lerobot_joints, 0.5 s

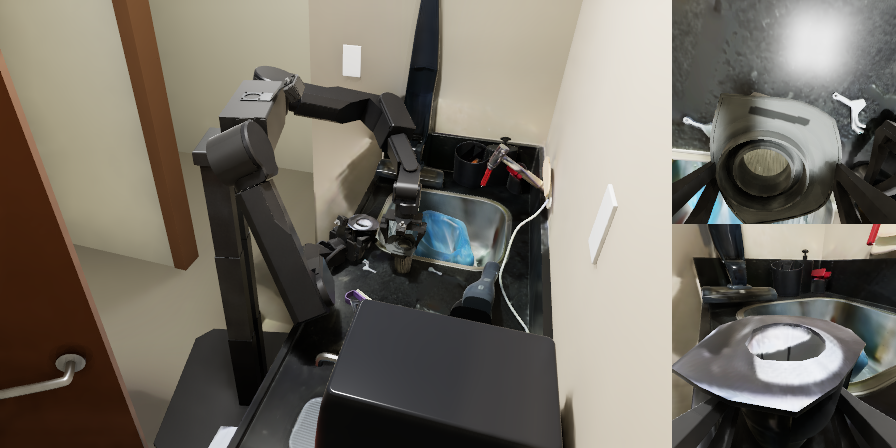R joints -27 21 102 -98 -39 -43 -21, 386 88 49, 65 76 -4, 76 -65 1, 65. L joints 73 -17 -102 86 66 -25 -63, 506 -6 92, -3 -13 -99, -99 16 0, 83. Torso joints 0. Base. Camera 400 -1186 959, -6 82 -56, 100 7 0
{"right_j1.pos": -26.6, "right_j2.pos": 21.0, "right_j3.pos": 102.1, "right_j4.pos": -97.5, "right_j5.pos": -39.0, "right_j6.pos": -43.2, "right_j7.pos": -21.1, "right_grip.pos": 65, "left_j1.pos": 73.1, "left_j2.pos": -17.1, "left_j3.pos": -101.6, "left_j4.pos": 85.6, "left_j5.pos": 66.3, "left_j6.pos": -25.3, "left_j7.pos": -63.2, "left_grip.pos": 83, "t1.pos": 0.0, "forward.pos": 0.0, "left.pos": 0.0, "turn_left.pos": 0.0}

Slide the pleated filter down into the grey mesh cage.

{"right_j1.pos": -26.8, "right_j2.pos": 20.8, "right_j3.pos": 102.6, "right_j4.pos": -98.1, "right_j5.pos": -39.1, "right_j6.pos": -42.8, "right_j7.pos": -20.1, "right_grip.pos": 58, "left_j1.pos": 78.4, "left_j2.pos": -18.9, "left_j3.pos": -99.3, "left_j4.pos": 90.0, "left_j5.pos": 74.9, "left_j6.pos": -24.2, "left_j7.pos": -69.4, "left_grip.pos": 76, "t1.pos": 0.0, "forward.pos": 0.0, "left.pos": 0.0, "turn_left.pos": 0.0}
